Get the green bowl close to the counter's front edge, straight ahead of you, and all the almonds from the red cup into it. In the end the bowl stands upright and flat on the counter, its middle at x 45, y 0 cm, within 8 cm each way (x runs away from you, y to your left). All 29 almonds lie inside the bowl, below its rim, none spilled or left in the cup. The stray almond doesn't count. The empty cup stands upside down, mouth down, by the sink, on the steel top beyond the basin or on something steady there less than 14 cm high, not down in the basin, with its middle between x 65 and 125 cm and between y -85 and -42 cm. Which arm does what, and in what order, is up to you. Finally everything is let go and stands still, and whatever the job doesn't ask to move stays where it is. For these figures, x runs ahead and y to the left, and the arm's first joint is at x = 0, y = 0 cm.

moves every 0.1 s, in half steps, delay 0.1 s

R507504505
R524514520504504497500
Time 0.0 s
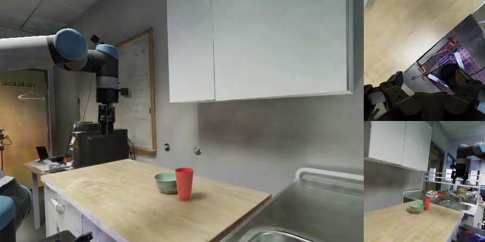C502 R434521435497600498511498401085

R550530542506510497500
R574550564509516494500
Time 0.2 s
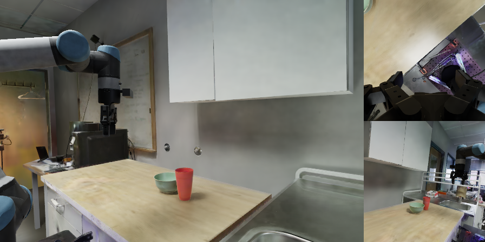C502 R437523437498600499510499400085

R590568584511520494500
R596586599515522493500
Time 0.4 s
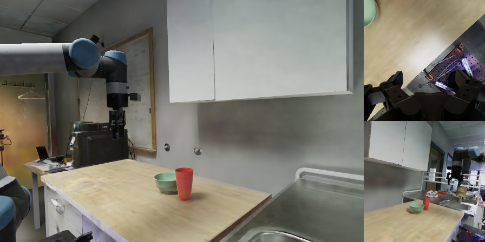C502 R444527443500600502504502400085

R598600611517524495500
R595612615520526497500
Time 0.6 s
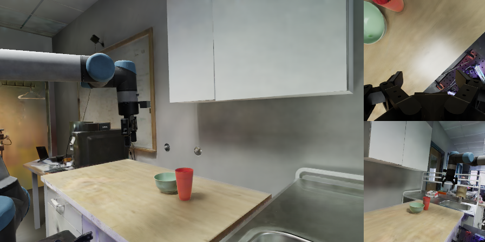C502 R454534452503600507497507400085

R585618617520528497500
R570622614520526499500
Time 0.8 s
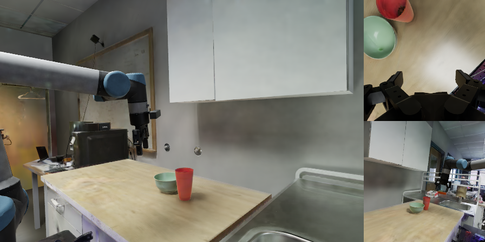C502 R463544463506599513489514402085

R555622606518524501500
R541618596518522501500
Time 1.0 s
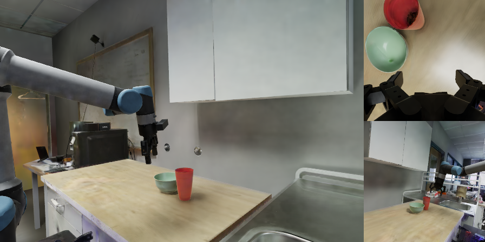C502 R469555473508598519481521404085

R529606584516520501500
R516592568514516502500
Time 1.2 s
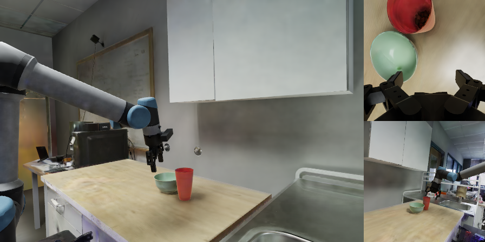C502 R474565482510596525475526407085

R509572549511512504500
R501548528507506503500
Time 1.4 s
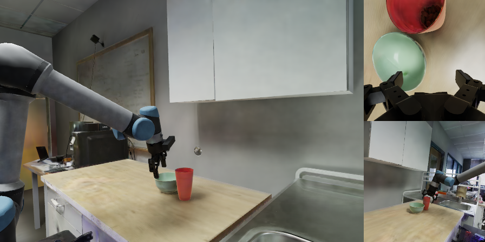C502 R475572488511595528470531410085

R498524511
R494512501
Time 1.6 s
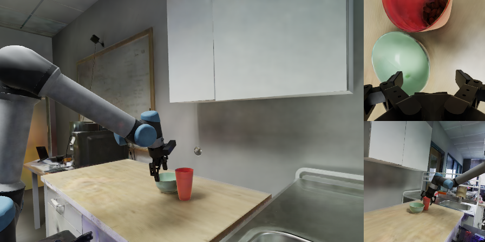C502 R476575491511595530468532411085

R496508499
R496506499
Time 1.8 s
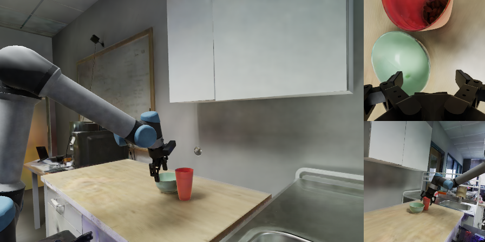C502 R476576491511595530468533411085

R496506499
R496506499
R496504501
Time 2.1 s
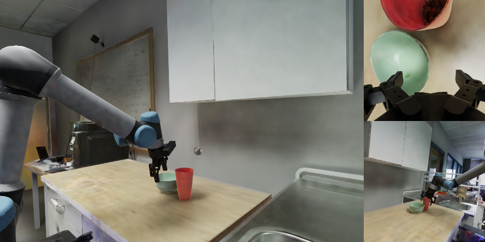C502 R476576491511595530468532411085

hold
hold
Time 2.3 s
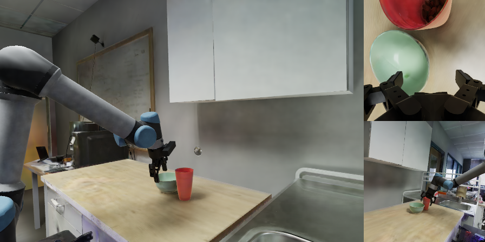C502 R475576491511595530468532411085

hold
hold
R500508500500500500460
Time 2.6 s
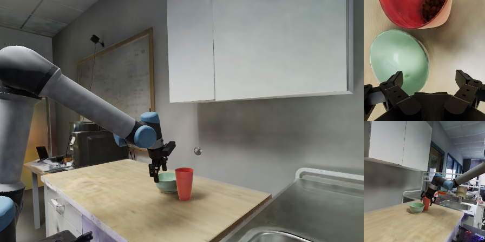C502 R475576491511595530468532411085

R500516502500502500460
R501522504500502500460
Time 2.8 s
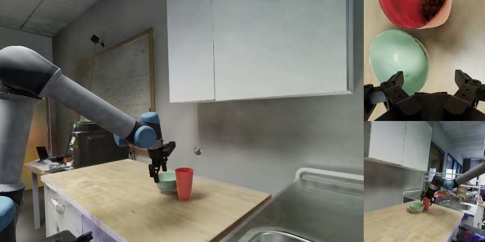C502 R475577491511595530468532411075

R501522506500500500465
R503520506498500500480
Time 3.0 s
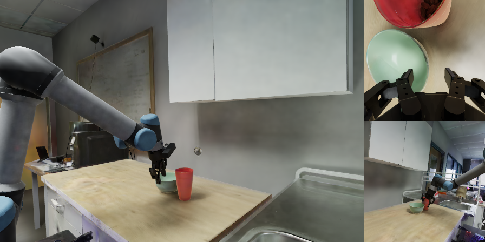C502 R475579491511595530468532411047

R503518504498500500490
R503514504
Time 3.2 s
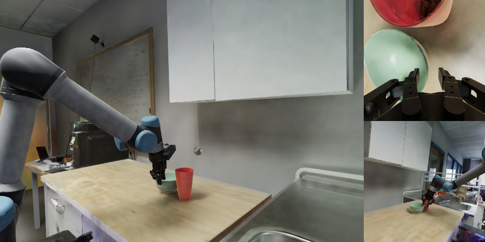C502 R475581492511595530468532411032

R503512504
R503512504
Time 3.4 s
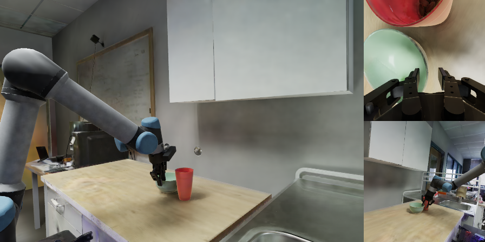C502 R476582492511595529467531411032

R503512504
R501510504
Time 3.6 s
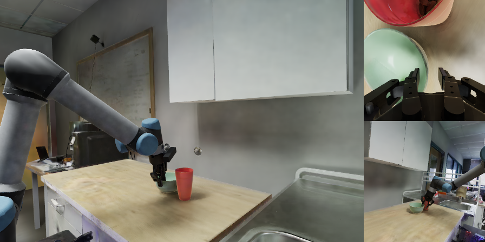C502 R476583492511595529467531411032

R501508504
R500508502
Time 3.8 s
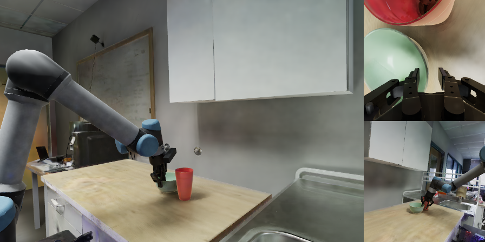C502 R476584493511595530468531411032

R502508502
R502508502
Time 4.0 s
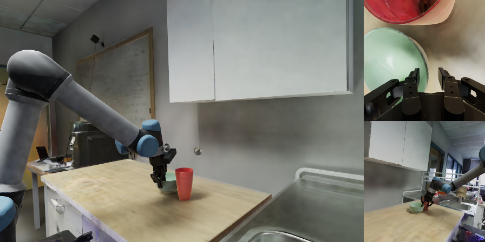C502 R476585493511595530468531411032

R502506502
R502504502
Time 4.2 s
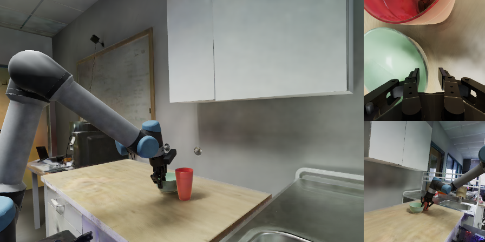C502 R476586493511595529468531411032

R502504502
R500506502
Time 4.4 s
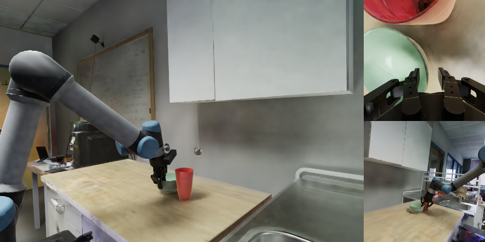C502 R476586493511595530468531411032

R500506502
R502506502
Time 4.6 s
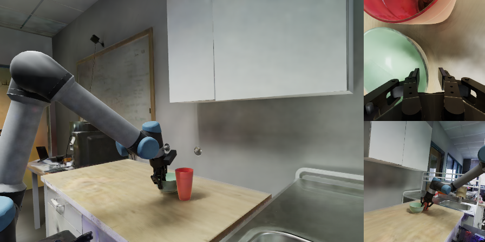C502 R476587494511595530468531411032

R502504502
R502504502
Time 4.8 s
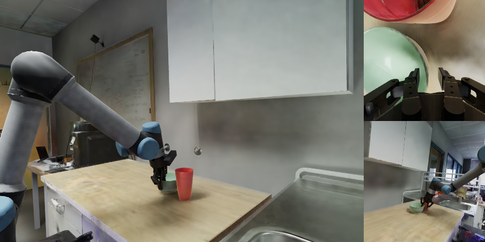C502 R476587494511595529468531411032

R502504502
R502504502
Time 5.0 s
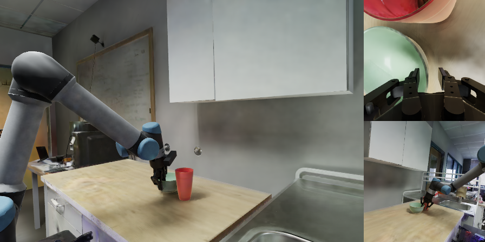C502 R476588494510595529468531411032

R502504502
hold
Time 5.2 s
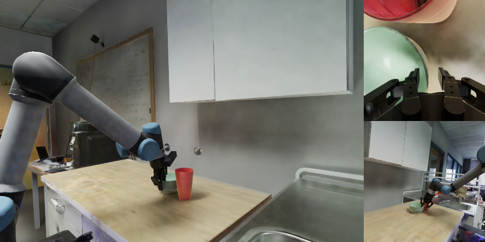C502 R476588494511595530468531411032

hold
hold
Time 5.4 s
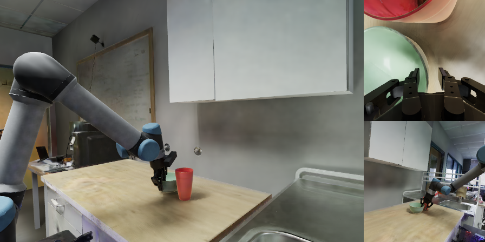C502 R476588494511595529468531411032

hold
R502500500500500500468
R500500500500500500468
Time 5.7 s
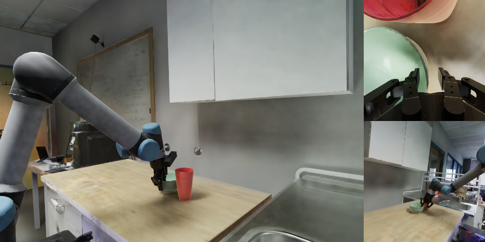C502 R476588494511595529468531411031

R500498500500500500470
R500498500500500500486
